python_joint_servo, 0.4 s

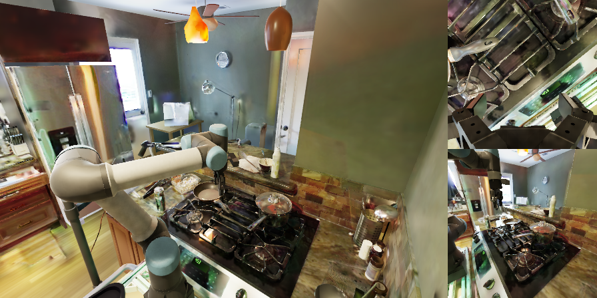R joints -205 -116 115 -89 -89 17, 337 -4 525, 1 2 -100, -66 -75 -2, 85. Camera -321 -493 1070, 75 53 -39, 57 -82 0
arm.servo_j([-3.573, -2.018, 2.009, -1.562, -1.557, 0.290])
arm.gripper.move(0.085)

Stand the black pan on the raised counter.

arm.servo_j([-3.577, -2.042, 2.081, -1.693, -1.481, 0.079])
